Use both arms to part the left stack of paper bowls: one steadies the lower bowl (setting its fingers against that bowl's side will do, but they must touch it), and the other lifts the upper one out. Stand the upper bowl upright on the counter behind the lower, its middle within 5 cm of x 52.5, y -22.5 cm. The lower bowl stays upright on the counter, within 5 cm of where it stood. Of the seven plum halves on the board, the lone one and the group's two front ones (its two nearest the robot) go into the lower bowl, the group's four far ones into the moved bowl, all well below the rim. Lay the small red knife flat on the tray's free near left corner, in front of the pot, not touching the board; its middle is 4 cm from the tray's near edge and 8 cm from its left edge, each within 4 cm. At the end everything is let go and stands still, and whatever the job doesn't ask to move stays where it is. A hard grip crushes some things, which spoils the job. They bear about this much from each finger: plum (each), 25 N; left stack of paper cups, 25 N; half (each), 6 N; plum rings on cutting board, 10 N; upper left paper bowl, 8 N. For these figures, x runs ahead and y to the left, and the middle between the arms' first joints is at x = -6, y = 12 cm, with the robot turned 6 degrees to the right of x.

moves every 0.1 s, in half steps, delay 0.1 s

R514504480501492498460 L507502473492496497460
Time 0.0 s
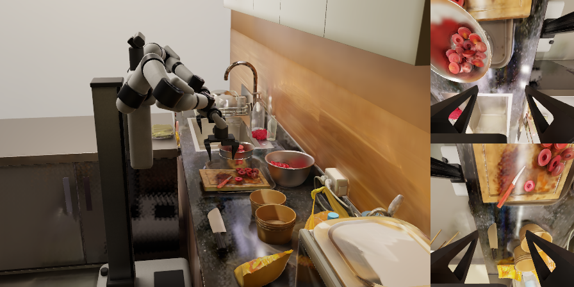C521 R511676659502600500599498514089e465591595 L499677746503600500401503487089e437592793

R527508458502482497460 L512504448486494495460
R554514416503472492460 L520512402474490492460
R566520390502464490464 L524514368465488488475
R572524372502460490480 L524518349459486489491e557592481
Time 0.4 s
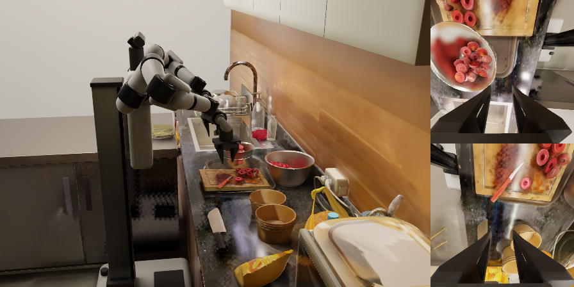C521 R519678651506600505594492533032e460587593 L503678735509599490402507479035e442599792

R572524375505458489493 L523520348458486490500e553602469
R573524378505458489500 L538518354459484486500
R570526381505458489500 L541526360459482486500
R558538399506462492500 L538538358458484490500
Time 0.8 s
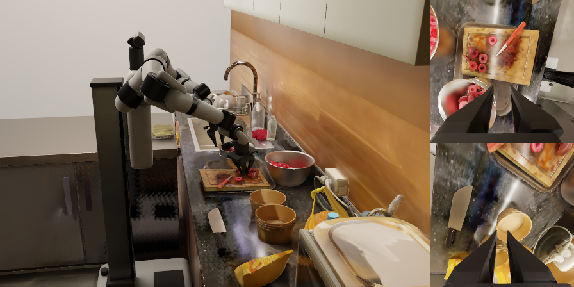C521 R535681626514598511578482560018e458587591 L510681705522591464406510468030e451621786

R548550424506466495500 L546536359458484490500e518616425
R521564466506480499500 L560534364459484486500e513600419
R503570492503494502500 L566534370459484486500
R494556508 L566542373459484486500
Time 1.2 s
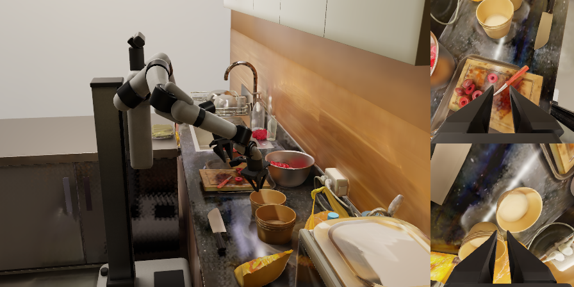C521 R545689612516597516564477573018e464596592 L521689679534576445411507455030e455643771

R495544504e513520509 L570542378459482486500
R501526498 L569542390462482488500
R502518494 L562540400465484488500
R504508498 L550536425479492492500
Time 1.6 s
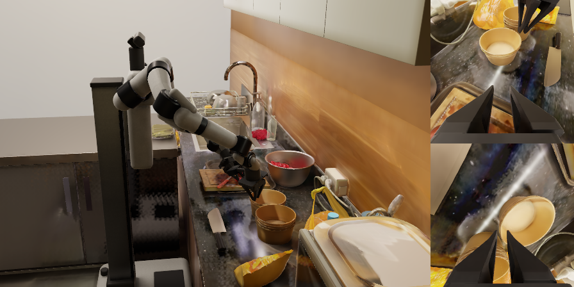C521 R543698613514598517564478574018e466600593 L534698656547555432417502444030e455658752

R502504501 L537532443492496497500
L531520463
R501500496 L526510469
R501500496 L516512480
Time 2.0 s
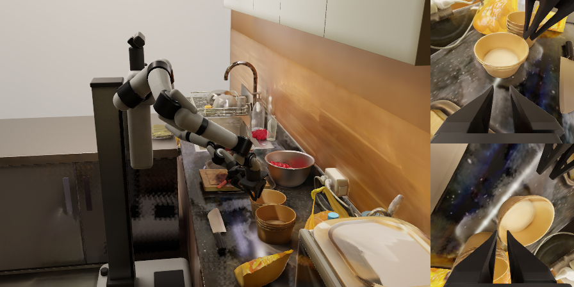C521 R543698614514597517564478574018e466601593 L541705645551551430419501442030e457661739

R501502496 L514512487
R501500496 L509506494
L506500499
hold
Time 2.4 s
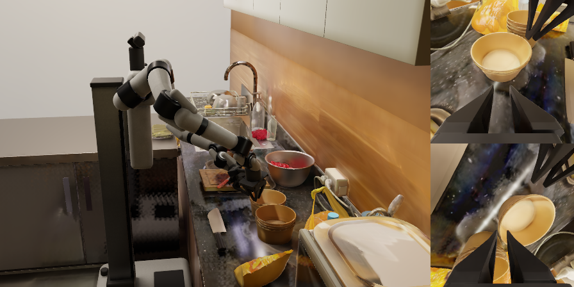C521 R543698613514597517564478574018e466601593 L543707643551550430419501442030e458660735

hold
hold
hold
hold
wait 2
